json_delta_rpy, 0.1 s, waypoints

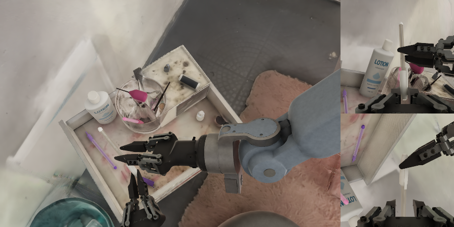R 510 79 211, 61 69 -38, -45 70 55, 27. L 461 84 169, 87 -43 -23, -32 -87 38, 12. Camera 366 63 876, 22 -17 -96, -61 -79 0

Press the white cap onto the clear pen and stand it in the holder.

{"right": {"position": {"x": 3.3, "y": -1.3, "z": 2.6}, "rotation": {"roll": 0.2, "pitch": -0.1, "yaw": -0.3}, "grip": 0.27}, "left": {"position": {"x": -3.6, "y": -0.1, "z": -3.1}, "rotation": {"roll": 0.2, "pitch": 0.6, "yaw": -0.1}, "grip": 0.00}}
